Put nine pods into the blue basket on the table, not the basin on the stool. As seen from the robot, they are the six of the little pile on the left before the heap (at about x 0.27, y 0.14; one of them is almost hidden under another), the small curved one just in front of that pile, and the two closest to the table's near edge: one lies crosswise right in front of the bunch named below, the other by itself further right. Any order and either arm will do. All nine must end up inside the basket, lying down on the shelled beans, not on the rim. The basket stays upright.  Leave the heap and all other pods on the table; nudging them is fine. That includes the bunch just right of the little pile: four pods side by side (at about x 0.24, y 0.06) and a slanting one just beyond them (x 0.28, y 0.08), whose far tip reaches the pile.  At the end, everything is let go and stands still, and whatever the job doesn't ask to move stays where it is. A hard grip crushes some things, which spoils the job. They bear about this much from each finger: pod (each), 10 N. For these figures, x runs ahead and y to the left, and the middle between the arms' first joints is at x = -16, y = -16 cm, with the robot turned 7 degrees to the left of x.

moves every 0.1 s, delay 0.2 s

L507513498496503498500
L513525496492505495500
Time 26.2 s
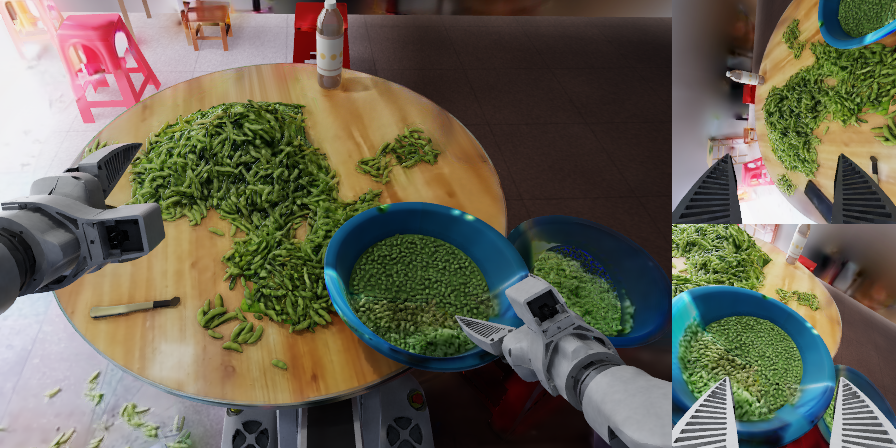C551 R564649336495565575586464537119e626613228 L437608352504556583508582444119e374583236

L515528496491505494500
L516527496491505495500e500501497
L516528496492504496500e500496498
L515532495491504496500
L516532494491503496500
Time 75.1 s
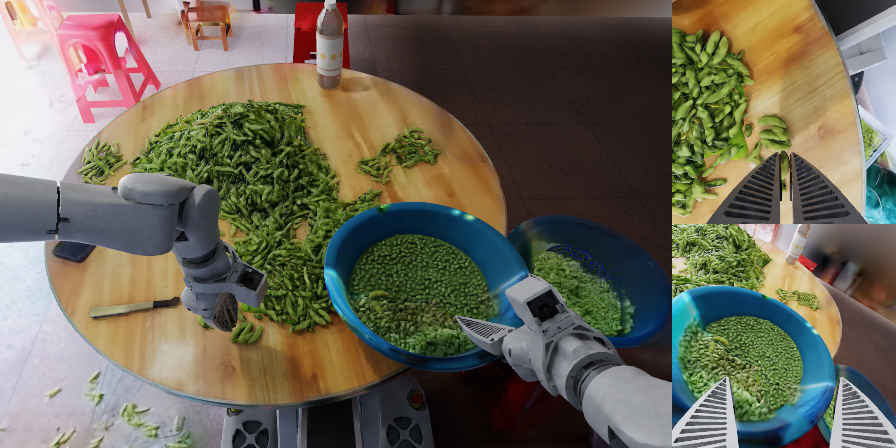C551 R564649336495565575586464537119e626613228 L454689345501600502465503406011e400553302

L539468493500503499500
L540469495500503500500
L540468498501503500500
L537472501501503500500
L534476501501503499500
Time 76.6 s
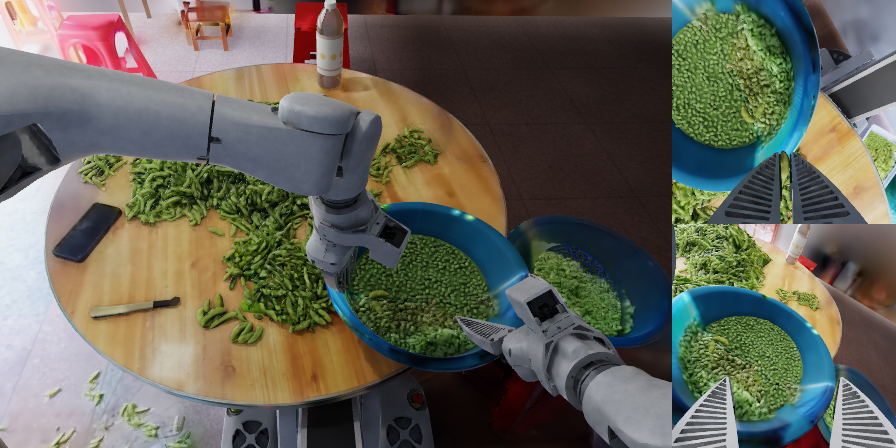C551 R564649336495565575586464537119e626613228 L506661348506600508451510413011e432543313

L527526505501503499500
L525528504501503499500
L524529504501503499500
L524529504501503499500
L521527504
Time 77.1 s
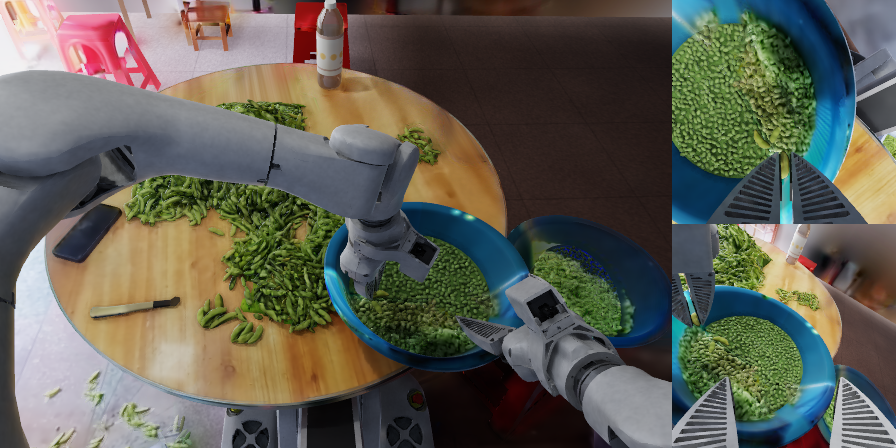C551 R564649336495565575586464537119e626613228 L519672352507599510447512416011e444551317

L518523503e514523506
L515519503e510521505
L509512498
L507510499
L507509501
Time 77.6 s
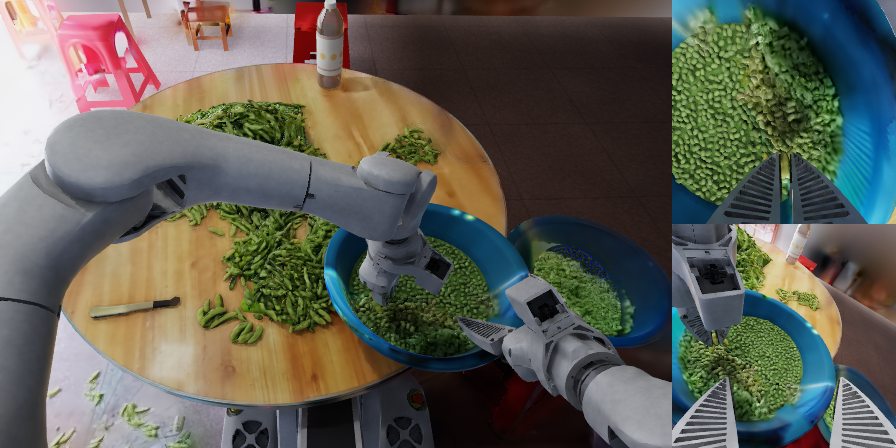C551 R564649336495565575586464537119e626613228 L527683355508599511445513417011e451560320

L507509502
L507508502
L506507502
L506506501
L505505501
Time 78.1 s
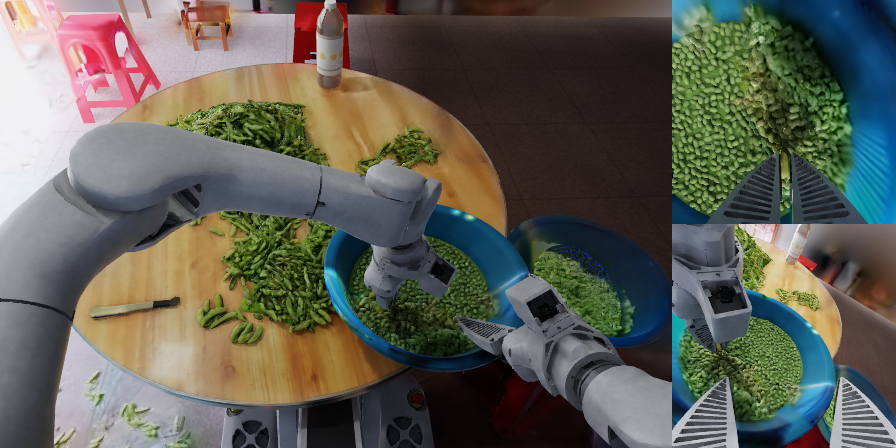C551 R564649336495565575586464537119e626613228 L529687355507599510446513417011e454563320

L505505502
L505505502
L505503501
L503502501500501499506
L502501501500501499506
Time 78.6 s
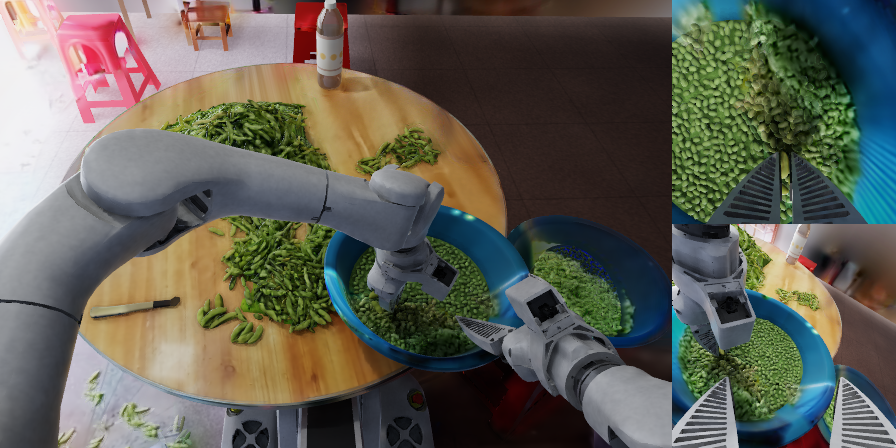C551 R564649336495565575586464537119e626613228 L530690355507599510446513417011e456565321

L502500501
L502500501
L502500501
hold
hold
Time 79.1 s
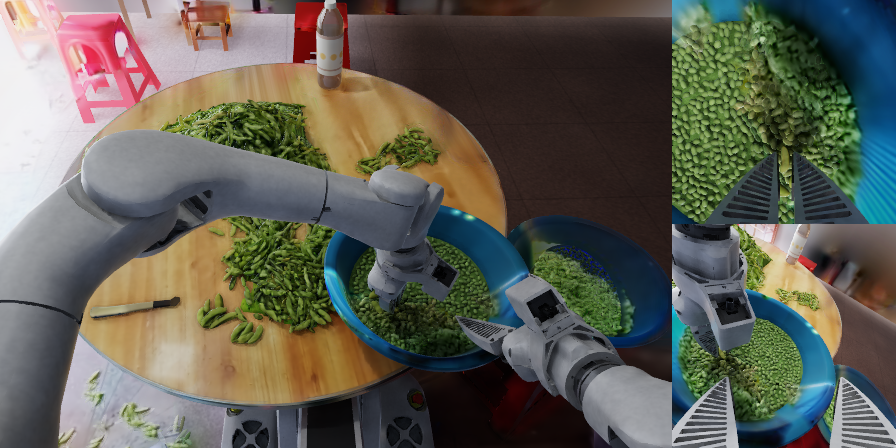C551 R564649336495565575586464537119e626613228 L531690355508599510445513417015e456565321

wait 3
L495489500
L489479500500501501500
L482468500499502501500
L478463499499502501500
L470459500499503501500
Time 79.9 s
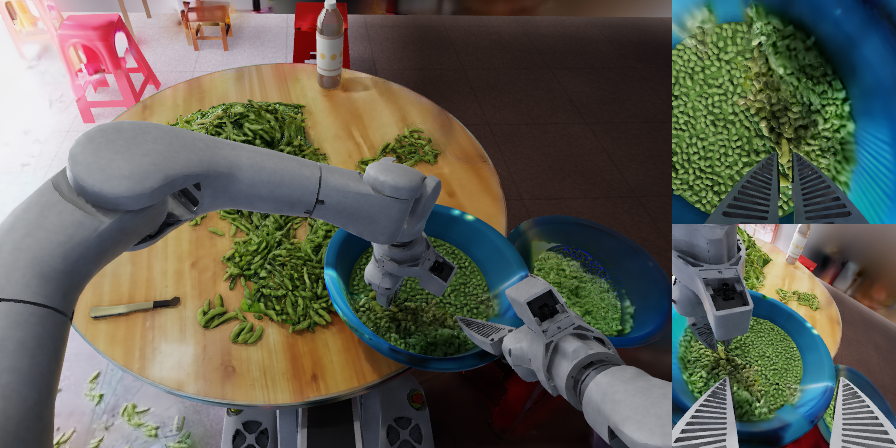C551 R564649336495565575586464537119e626613228 L528685356508599510444513418015e453562320

L464458500499503501500
L463465501499502501500
L464473501499502501500
L464481500498503501500
L464485500499503501500
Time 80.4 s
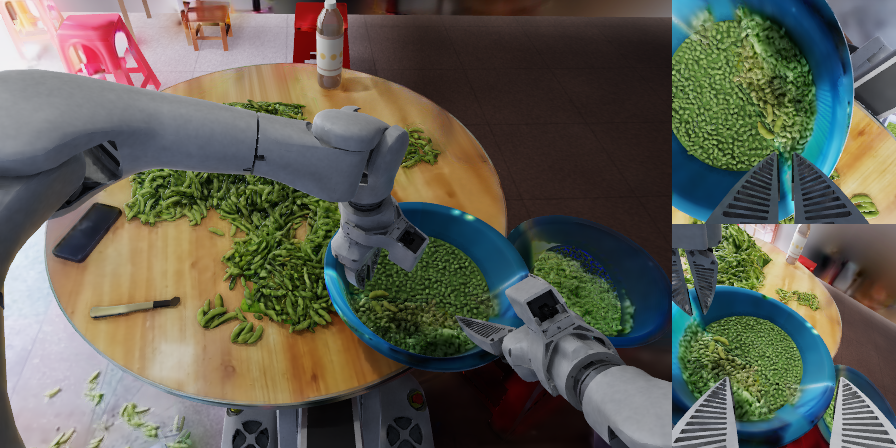C551 R564649336495565575586464537119e626613228 L513668356507599509440511421015e438549316

L462490501499502501500
L462494500499502501500e475486487
L462498500499503501540e478488487
L466499501500503501540
L466504501500503501532
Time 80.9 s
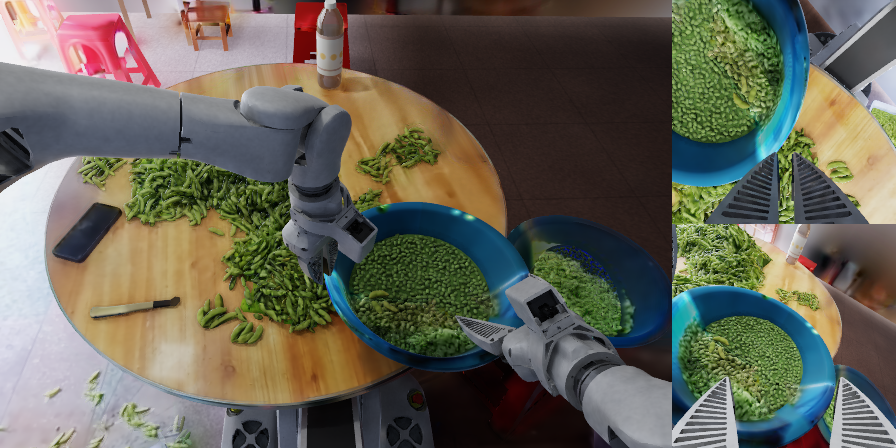C551 R564649336495565575586464537119e626613228 L494664355505600506436507424024e425544311

L465507499499503501513
L465510499498503501507
L466513499498503501500
L467515499e485501493
L468517498499502501500e487500493
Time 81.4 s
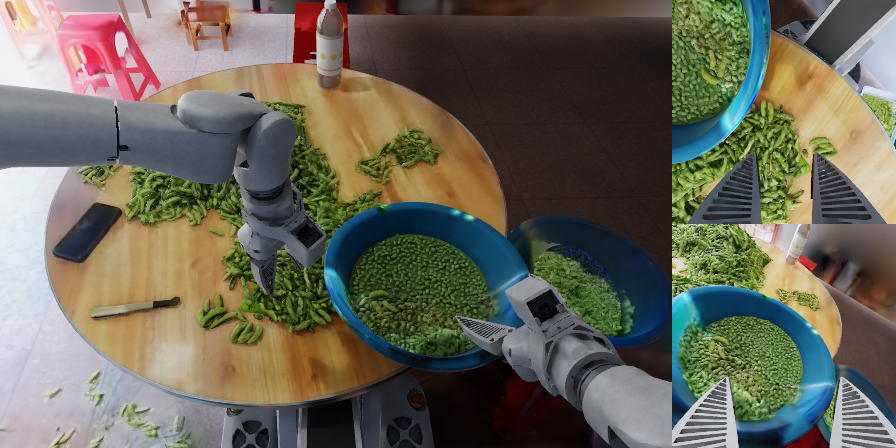C551 R564649336495565575586464537119e626613228 L477668356503600505431506428063e414543307

L472515501500503500500
L472518500499503500500
L472520500498503500500
L473522500498503501500
L474524500
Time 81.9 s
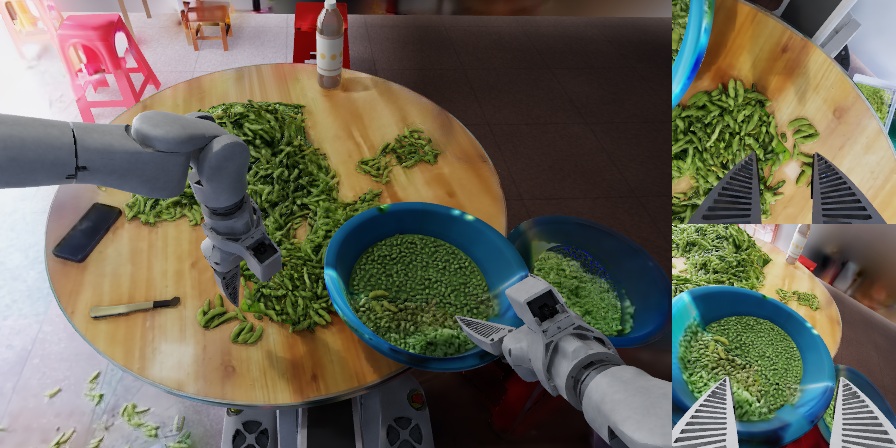C551 R564649336495565575586464537119e626613228 L461677355502600503428503431064e407546304

L474525499499502500500
L484515499
L487513499e500502500
L486516500e500502501
L486514502
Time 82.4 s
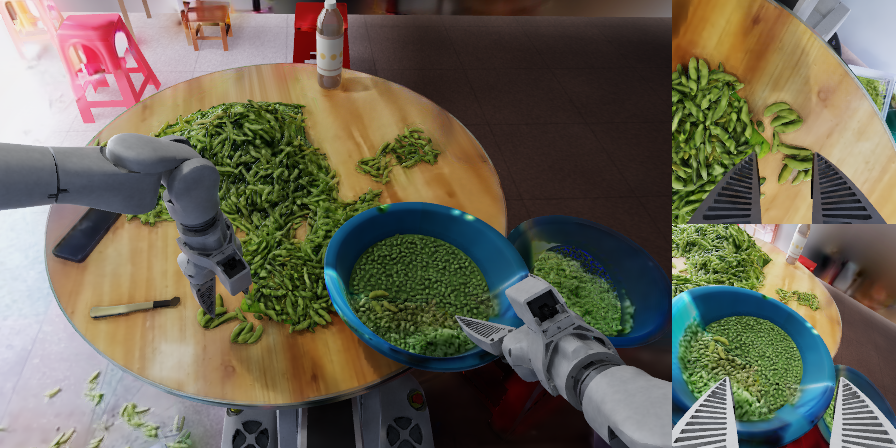C551 R564649336495565575586464537119e626613228 L450688355501600501425501434064e403552303

L492507502
L493508499
L493509500
L493509499
L494508499
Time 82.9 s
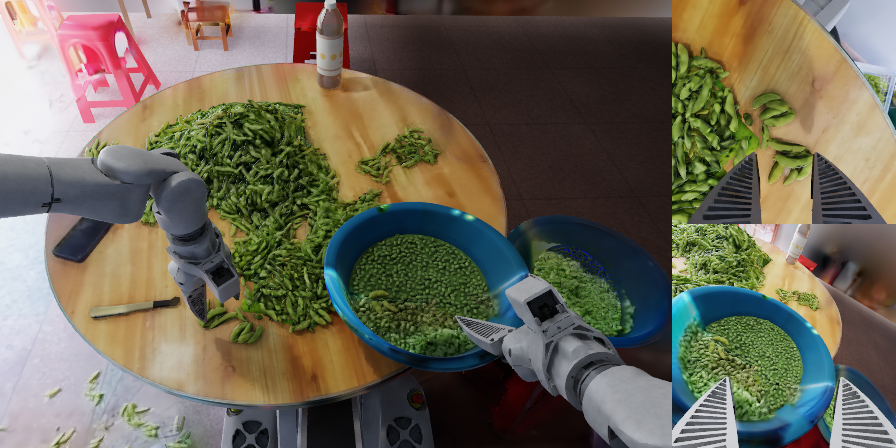C551 R564649336495565575586464537119e626613228 L445693355501600501425502434064e403553304

L495506499
L496505500
L496505500
L496505499
L496504499
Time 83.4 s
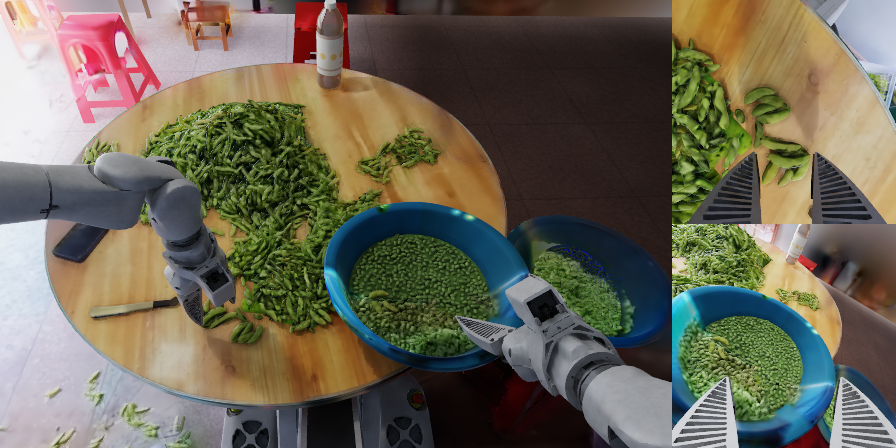C551 R564649336495565575586464537119e626613228 L442696355501600501425502434064e402555304

L497504500
L498502500
hold
hold
hold
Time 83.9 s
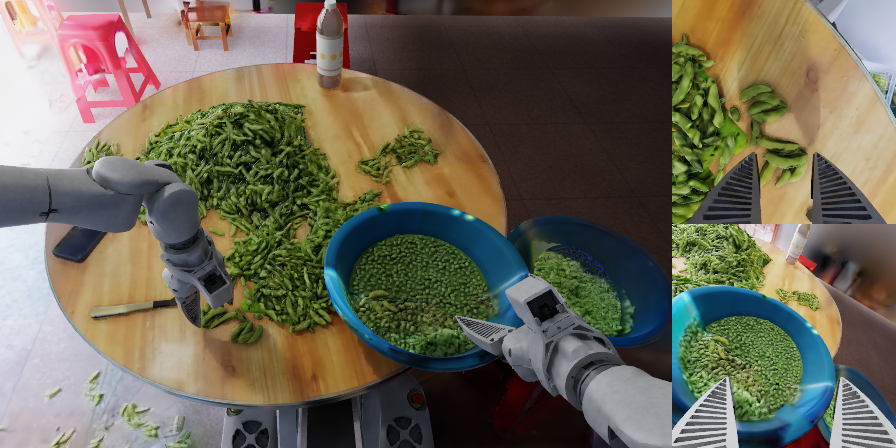C551 R564649336495565575586464537119e626613228 L441698355501600501425502434064e402556304

L499504499
L499508499
L499509499
L499508499
L499507500
L499506500
L500505500
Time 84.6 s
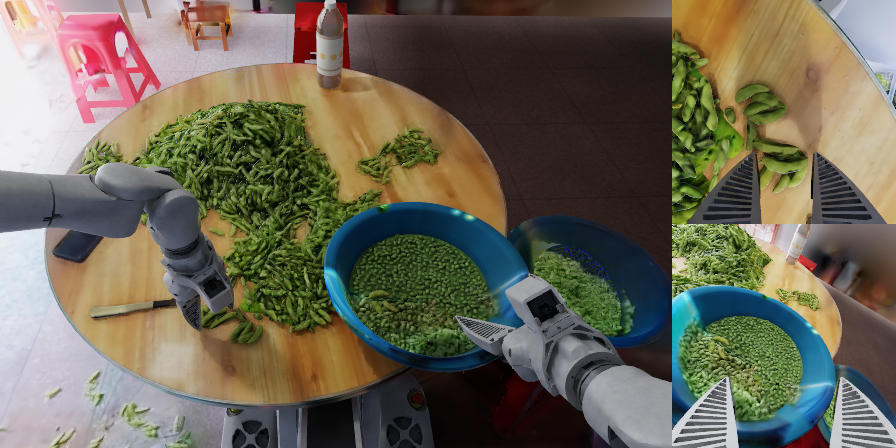C551 R564649336495565575586464537119e626613228 L441701355502600501425502434064e402557305

L500505500
L499504501
L499502501
L499501501500500501491
L500501500500500501491
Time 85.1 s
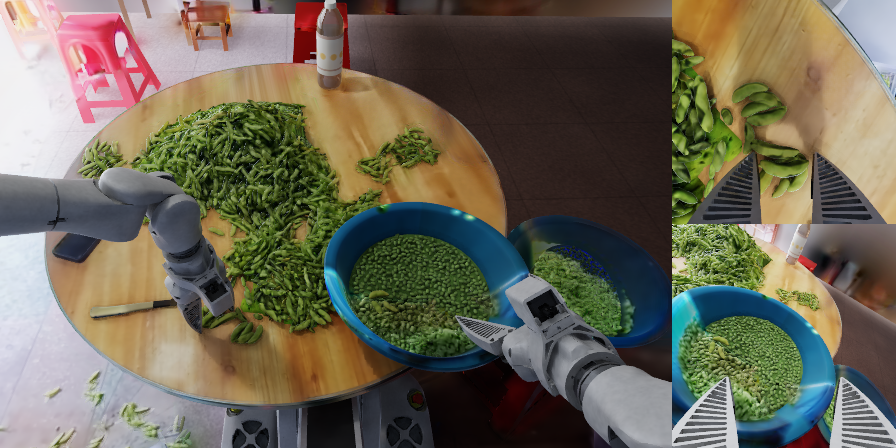C551 R564649336495565575586464537119e626613228 L441703354502600501425502434064e402559305

L500500500500499500495
hold
hold
hold
L501496500
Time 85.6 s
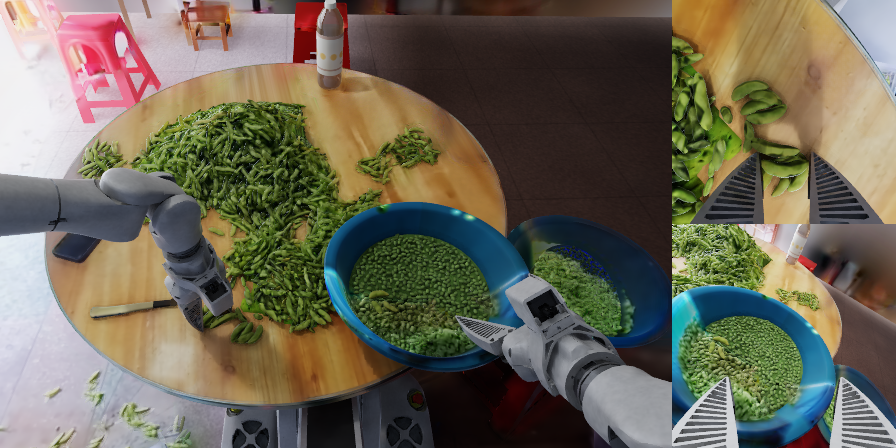C551 R564649336495565575586464537119e626613228 L440703355501600501425501433056e402558305

L501492499
L501484500
L501479500
L501485501
L502493501e495501497
L502498500e496503498
L499501498
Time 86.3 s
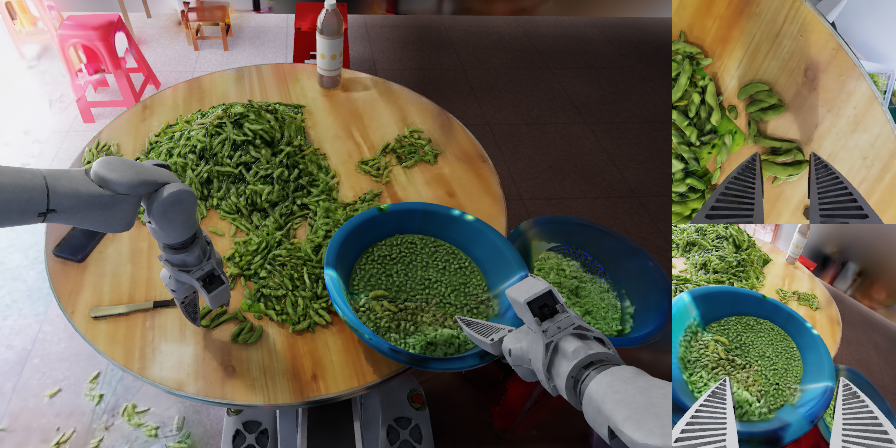C551 R564649336495565575586464537119e626613228 L440697355501600501426501433056e401556304

hold
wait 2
L506492495501501500500
L513485492
L520477491502502499500
L525472490502502498500
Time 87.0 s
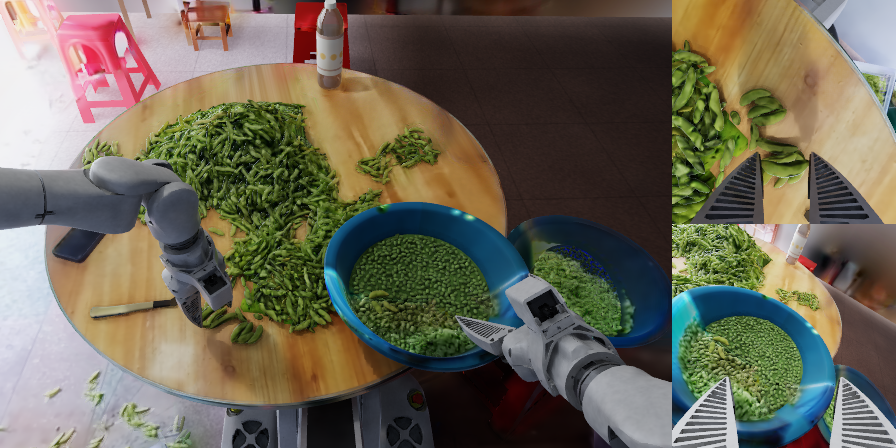C551 R564649336495565575586464537119e626613228 L442695353501600501425502434056e400555302

L532467489503502498500
L535464489503501498500
L538464490503502498500
L538466492503502499500
L535471494503502499500
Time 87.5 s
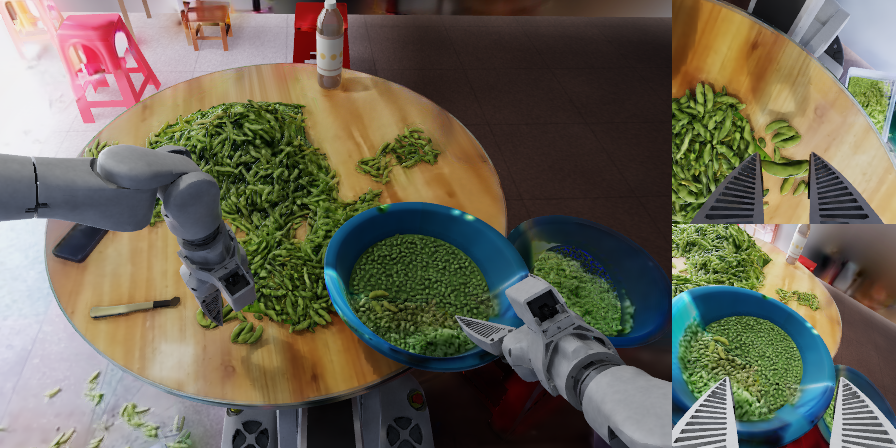C551 R564649336495565575586464537119e626613228 L457681348504600505423506437056e400548299

L532476497502502499500
L531479499502502499500
L530482500503502499500
L531484502503502499500
L533485504502502498500
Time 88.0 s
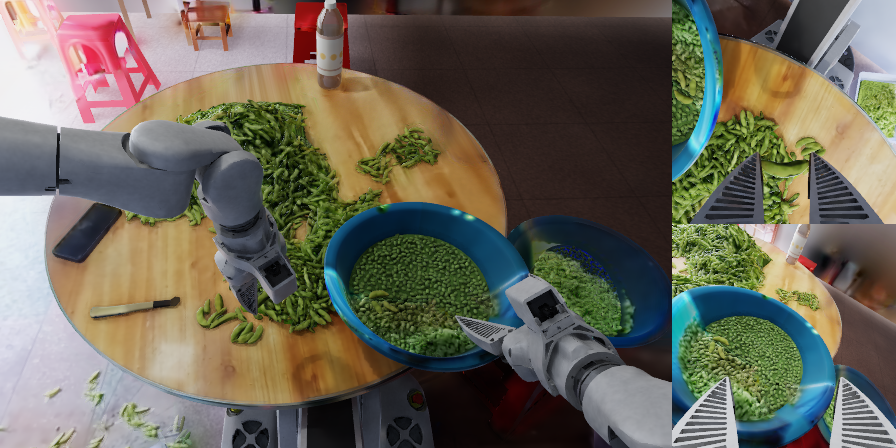C551 R564649336495565575586464537119e626613228 L474668346506599509420511440056e407540300

L533488507502502498500
L533490509503502498500
L534493510503501499500
L534495511502501499500
L534499513502502498500
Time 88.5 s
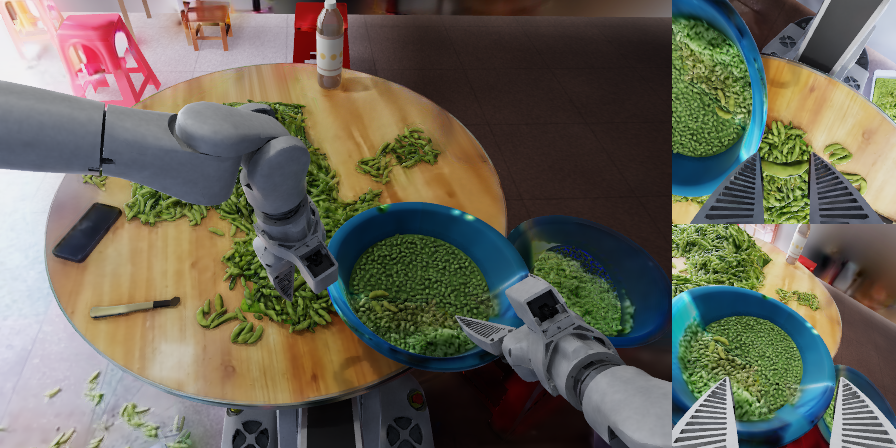C551 R564649336495565575586464537119e626613228 L490661350509599514418515445056e416537303

L534502514502502498500
L533506515502502498500
L533508516502502499500
L531512517503502499500
L530514517503503498500
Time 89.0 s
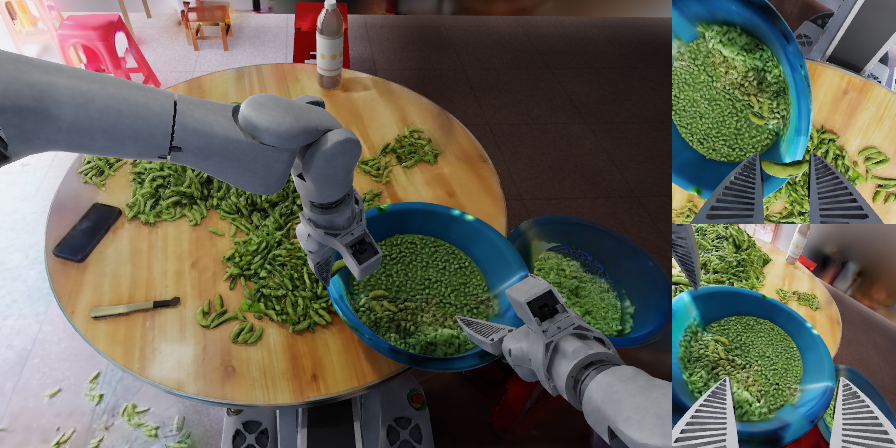C551 R564649336495565575586464537119e626613228 L506661357512598517417519448056e428539309

L528518516502503498500
L527520516502502498500
L524524514502502499500
L521527513502502499500e517527512
L516528510e513528511
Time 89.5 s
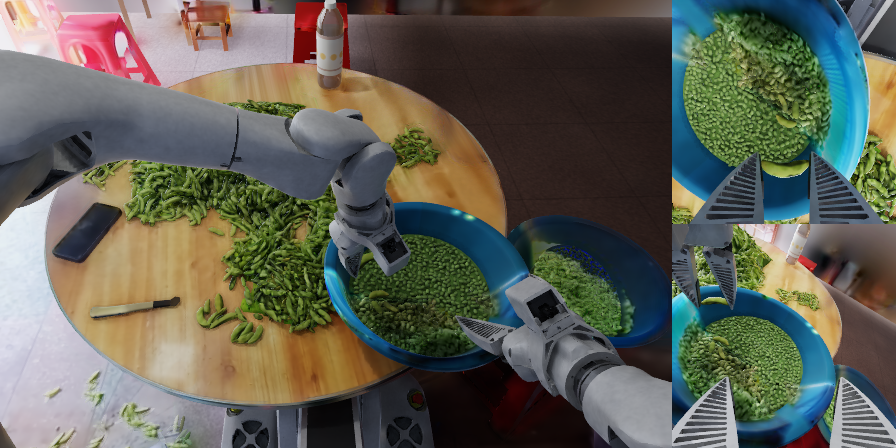C551 R564649336495565575586464537119e626613228 L519669366514597521415523452056e439546315

L512527506
L510522505
L506512503
L504510502
L504511503
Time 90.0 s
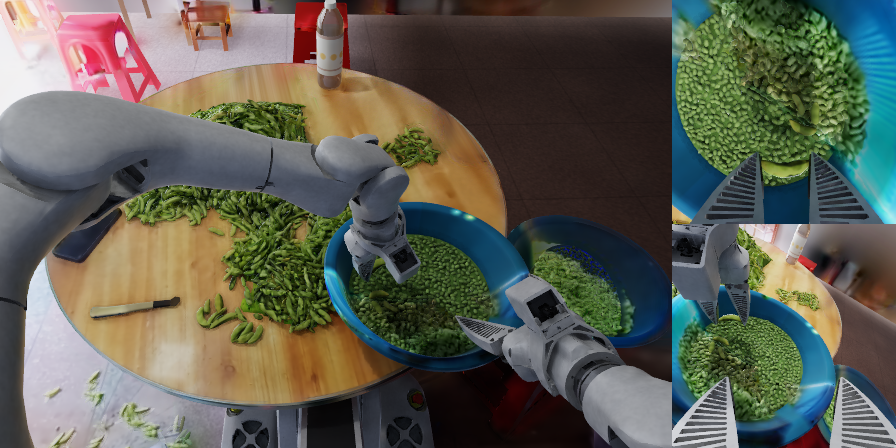C551 R564649336495565575586464537119e626613228 L525681371515596522415524454056e445556319

L504511503
L503509502
L502507502
L502506502
L503506502
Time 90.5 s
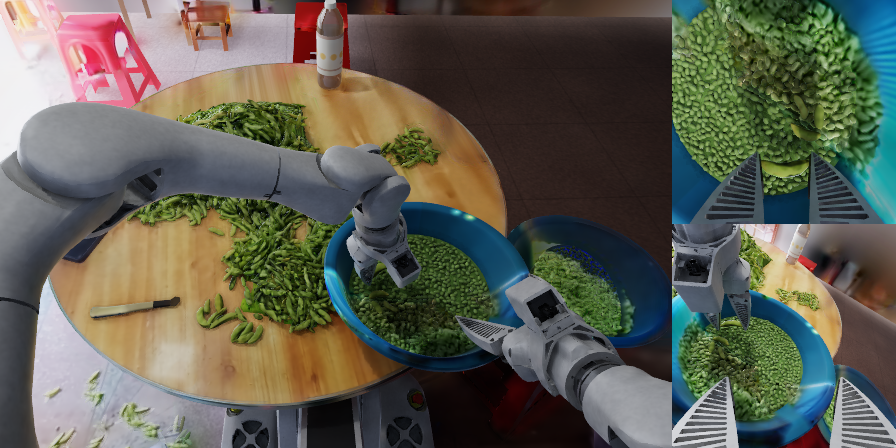C551 R564649336495565575586464537119e626613228 L526685371515596522415524454056e447559320

L503506502
L502505502
L502504502
L501502502501500499506
L501501502501500499506e497504501
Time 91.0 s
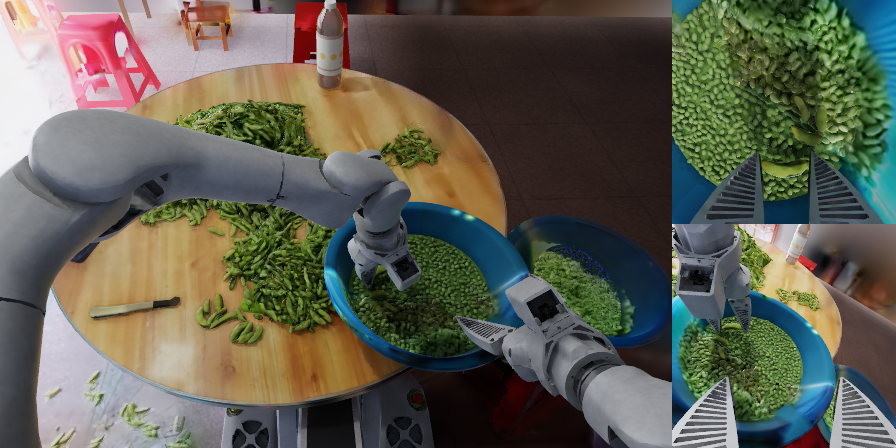C551 R564649336495565575586464537119e626613228 L526688372515596522415524454056e448561320

hold
hold
hold
hold
hold
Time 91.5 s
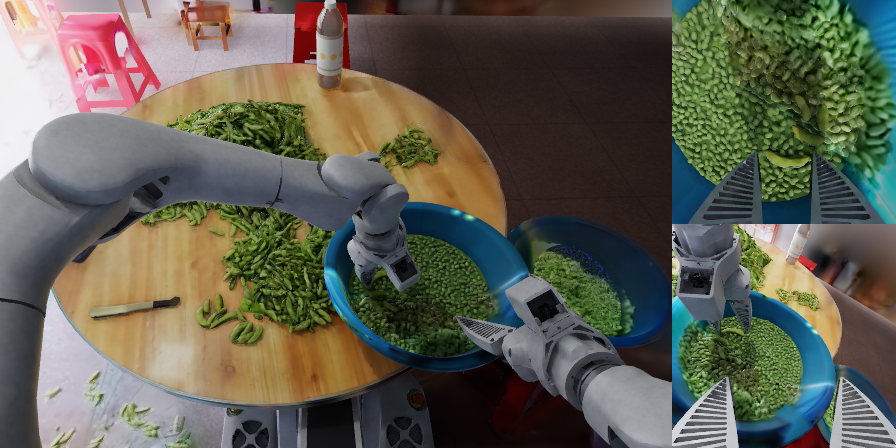C551 R564649336495565575586464537119e626613228 L526688372516596523415525454060e447561320

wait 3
L497488500499500501500
L494476499
L490465500499502501461
L485460499498503502461
L477455500498503502479
L471453500498503502500
L467461500498502502500
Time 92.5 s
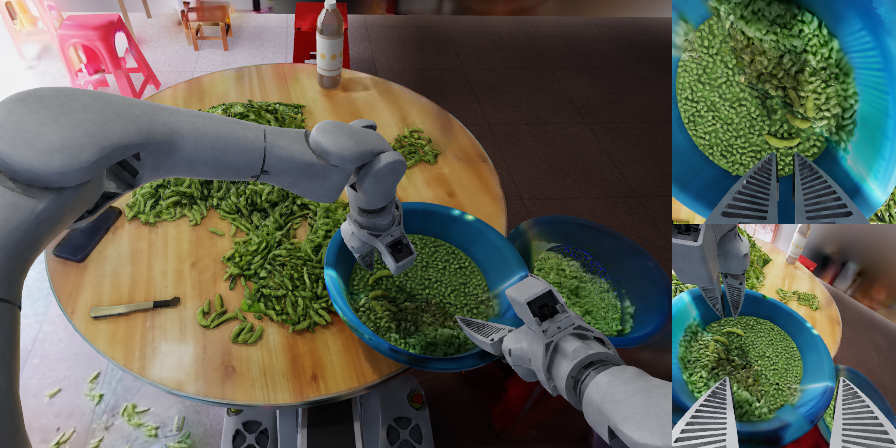C551 R564649336495565575586464537119e626613228 L521675371514597520413522455018e442553318

L466471500498502502500
L465483499498502502500
L464490498498502502500
L463496498498502502500
L463500499498503502500
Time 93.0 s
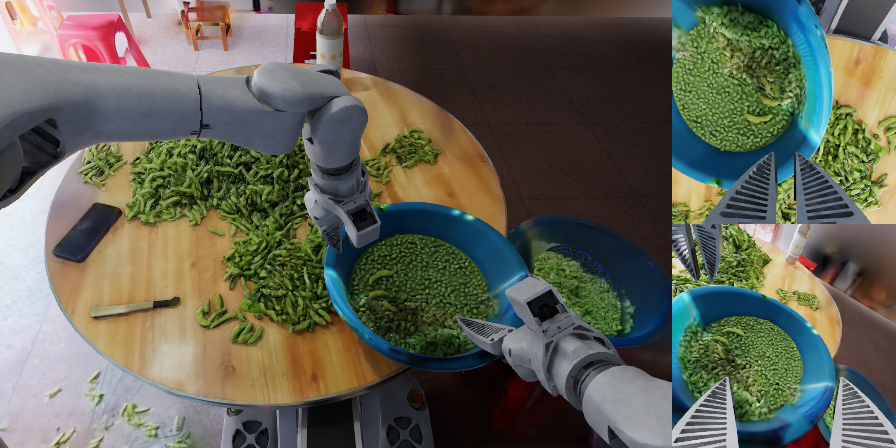C551 R564649336495565575586464537119e626613228 L505660370511598516411517458021e430545313

L464506499498503502500
L465510499498503502500e486496494
L465513498497502502500e489497494
L469511500498502501500
L470514500498502501500
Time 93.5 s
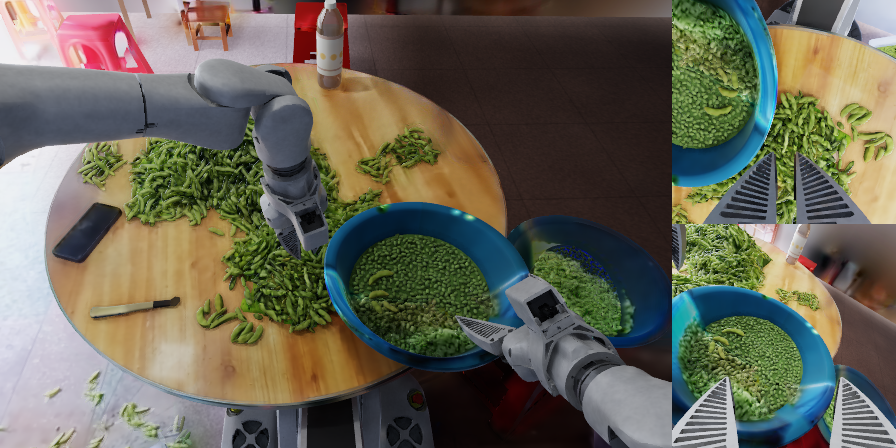C551 R564649336495565575586464537119e626613228 L486664368507599511408511462021e421544310

L469517500498503501500
L470520499498503501500
L470521499497502501500e494506500
L471522499497502502500e497506501
L473520501498502502500
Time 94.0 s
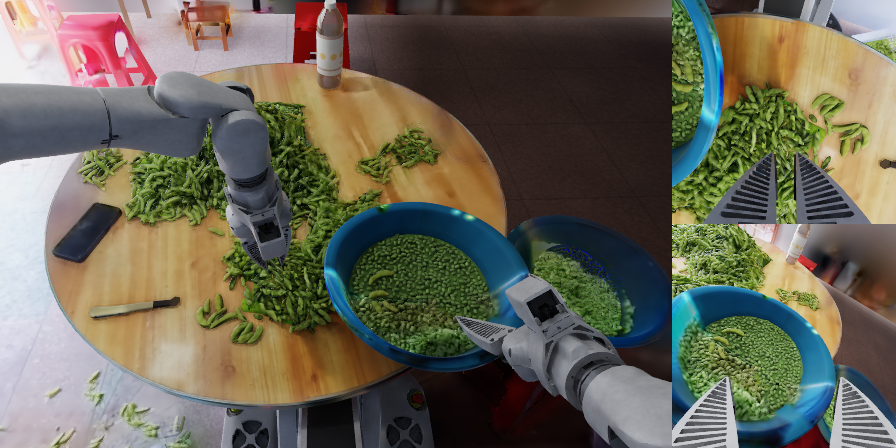C551 R564649336495565575586464537119e626613228 L470672367505600506406507465021e415547309

L474523499498502501500
L472525498497502501500
L473525498497502501500
L474526498498502501500
L484516498
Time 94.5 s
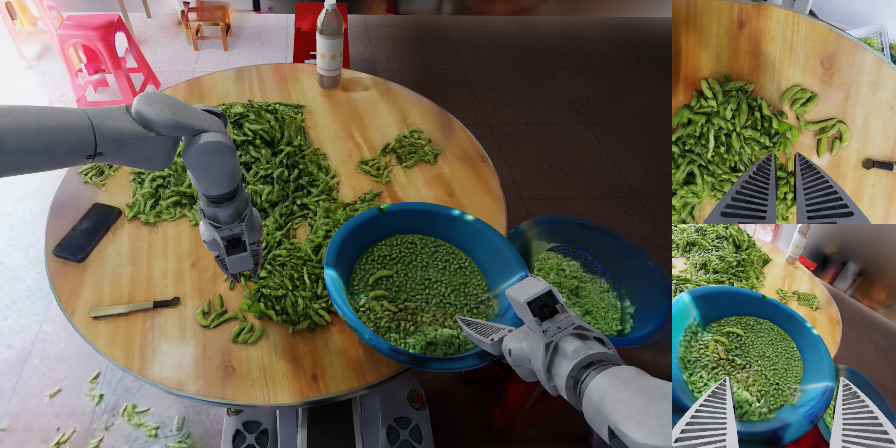C551 R564649336495565575586464537119e626613228 L456683366502600502405503469021e413552310

L486514498
L485516499
L484517498
L491510499
L492509499
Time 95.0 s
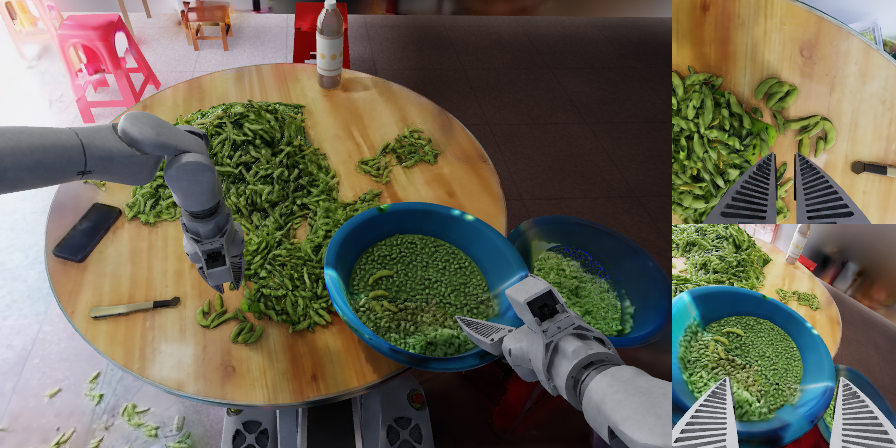C551 R564649336495565575586464537119e626613228 L448692366501600501405501470021e411557310

L491509499
L491509499
L493507499
L494506499
L495506499
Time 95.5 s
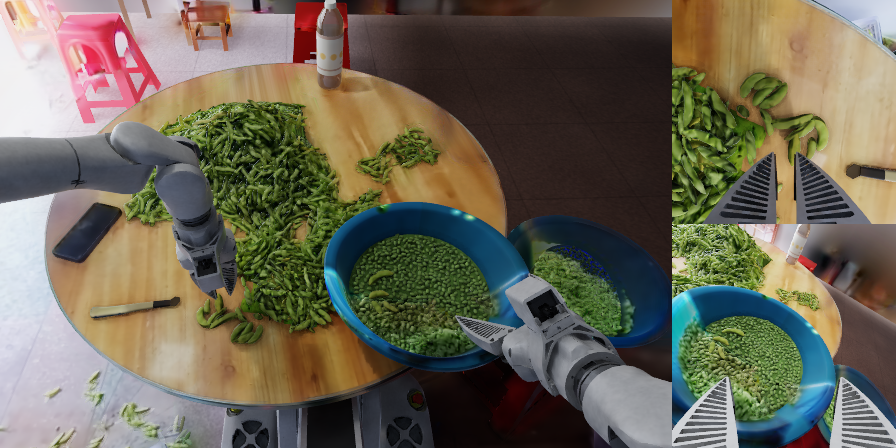C551 R564649336495565575586464537119e626613228 L444696365501600501405502470021e409559310

L496505500
L496505500
L495505499
L496504499
L498502499
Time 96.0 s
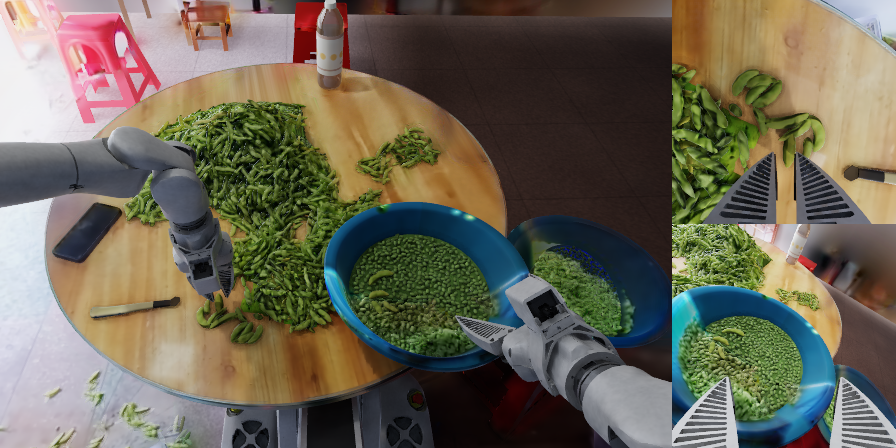C551 R564649336495565575586464537119e626613228 L442698365501600501405502470021e409560310

hold
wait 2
L498505500499501500500
L498508500
L499508499
L500506499
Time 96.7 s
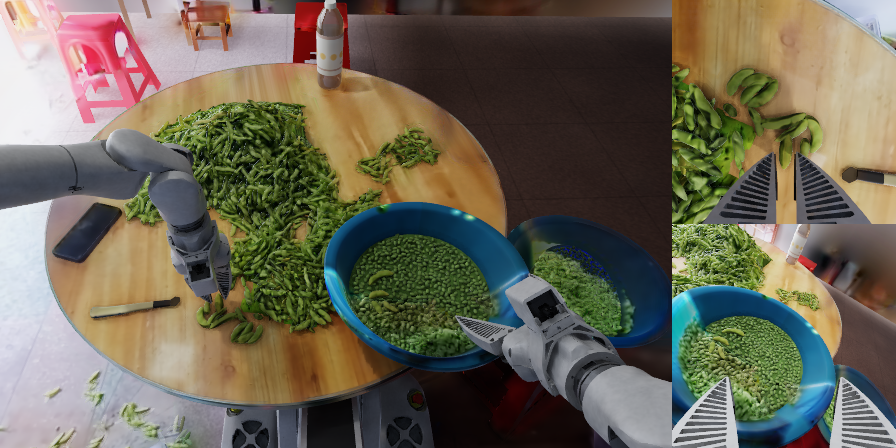C551 R564649336495565575586464537119e626613228 L441700365501600500405501470021e409561310

L500506500
L500505500
L500505501
L499504501
L499504501
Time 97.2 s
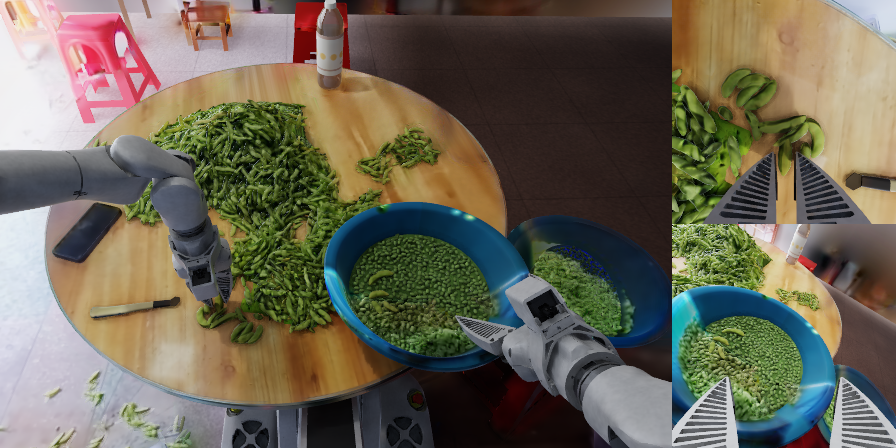C551 R564649336495565575586464537119e626613228 L441703364502600500404501471021e409563311

L500504501
L500503501
L500503501
L499502502500500501495
L499501501500500501495
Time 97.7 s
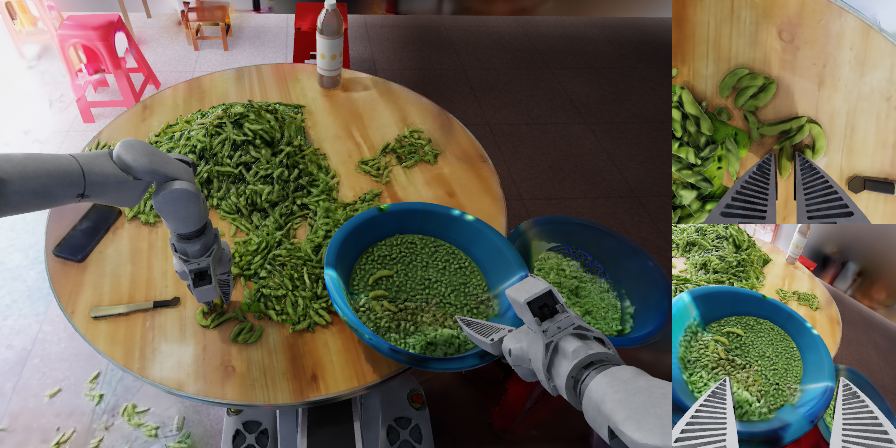C551 R564649336495565575586464537119e626613228 L441704364502600500404501471021e410564312

hold
hold
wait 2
L500496500
L500492500
L501484500
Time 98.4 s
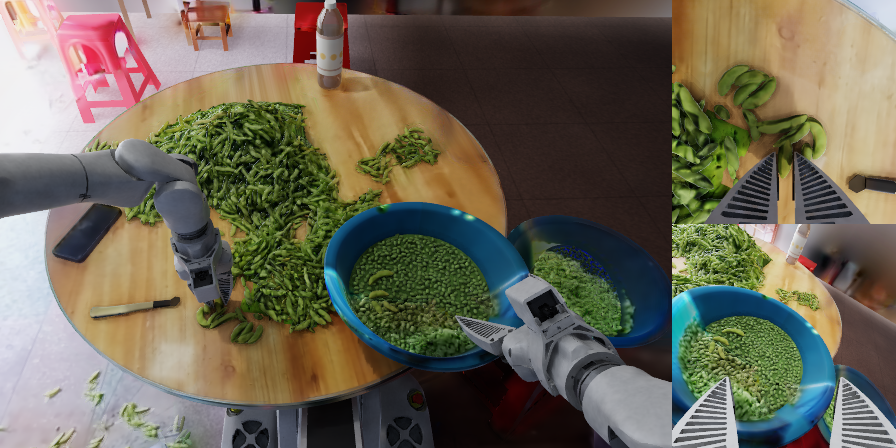C551 R564649336495565575586464537119e626613228 L440705365501600500404501471017e410564312

L502478500e490492492
L502485500e491495494
L502495499
L501499498
L501500498
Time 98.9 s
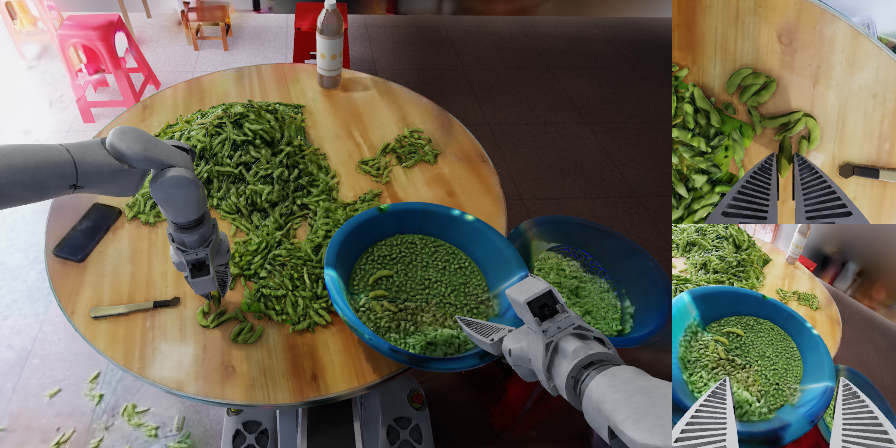C551 R564649336495565575586464537119e626613228 L440698365500600500404500471017e408561310

L502500498
L502499499
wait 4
L507492495501499499500
L514485490
L521478486502499499500
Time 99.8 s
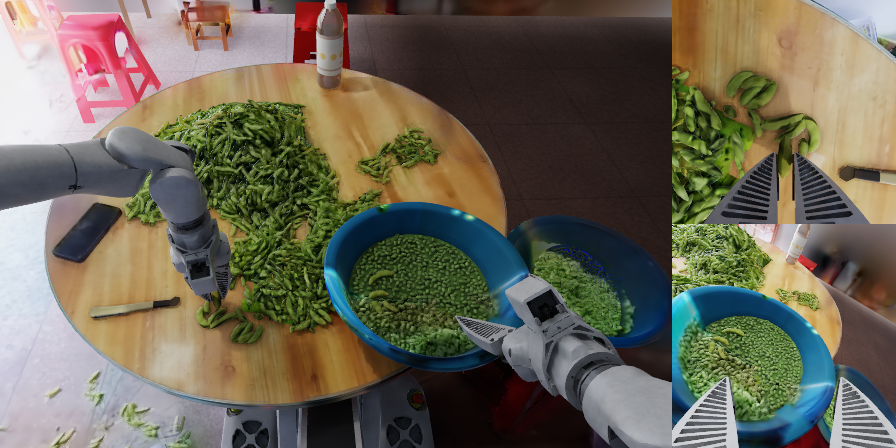C551 R564649336495565575586464537119e626613228 L441698364501600500404501471017e407561310

L524474485503499498500
L529469484503499498500
L533466483503498498500
L537464485503499498500
L537463486503499498500
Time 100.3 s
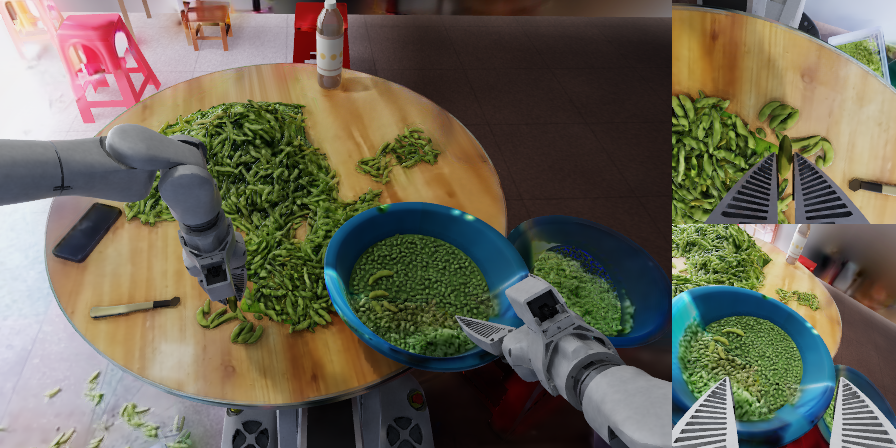C551 R564649336495565575586464537119e626613228 L453686356503600503405504469017e404553305

L537465489503499499500
L537468491503499499500
L534474493503499499500
L530478494503499498500
L530482496
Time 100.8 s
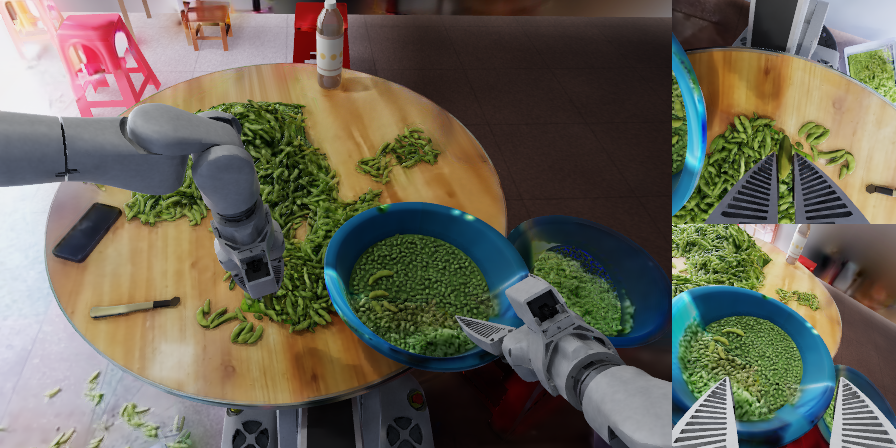C551 R564649336495565575586464537119e626613228 L472669351507600507406509467017e406544302

L531484498502499499500e519484502
L532487500503499499500e522485503
L533488503503499498500
L535493503503499498500
L535497505503499498500
